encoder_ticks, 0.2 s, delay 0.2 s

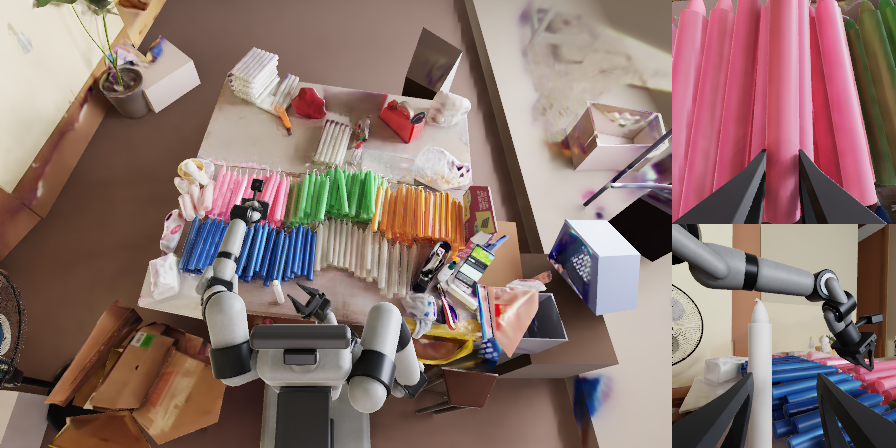R joints 21 33 -43 -95 4 -59 -16, 267 61 134, 49 76 42, 84 -55 0, 46. L joints -24 16 -14 -74 22 49 -6, 623 209 80, 60 -14 -78, -22 -98 1, 22. Camera -158 -49 1376, 48 -2 -88, 0 -100 2
2291,2428,1562,970,2097,1381,1871,46,1775,2236,1894,1210,2297,2603,1984,22

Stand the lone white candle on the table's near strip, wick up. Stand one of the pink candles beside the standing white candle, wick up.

2223,2526,1526,860,2231,1450,1868,48,1775,2235,1894,1210,2297,2602,1984,12
